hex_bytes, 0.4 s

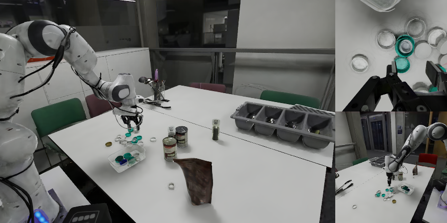R -241 530 954, 0 100 3, -97 -1 25, 49. Camera 628, -3 41 91, 100 6 0

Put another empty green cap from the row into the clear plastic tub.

7938108D28088088396EF
